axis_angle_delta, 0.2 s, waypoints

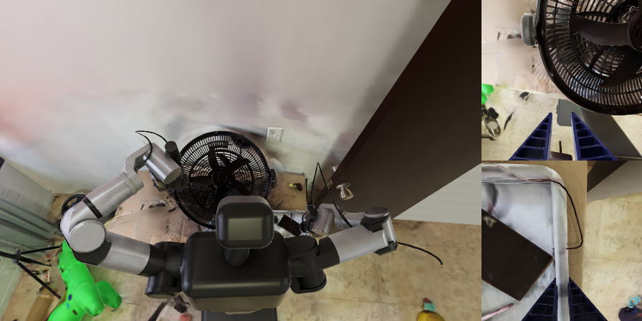R 222 -378 25, 17 0 -98, 1 -100 0, 12. L 288 226 428, 18 2 -98, 11 -99 0, 24. Camera -152 6 1390, 51 -3 -86, -4 -100 2

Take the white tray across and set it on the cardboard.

right position: 0.0 0.1 -0.2; rotation: 0.56 -0.06 -0.83 0.1; gripper: 0.0
left position: 0.0 0.0 0.0; rotation: -0.57 -0.60 0.56 0.1; gripper: 2.4
